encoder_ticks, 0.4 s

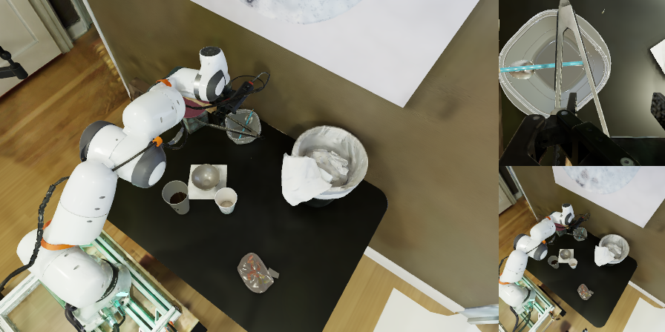R joints 5 49 8 -71 -18 119 -78, 748 98 200, 3 -15 -99, -99 -11 -1, 75. Camera 164 -451 1291, 38 28 -88, 63 -78 2
2103,2610,2138,1240,1846,3401,1160,75

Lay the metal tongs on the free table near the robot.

2115,2727,2138,1400,1829,3363,1078,76
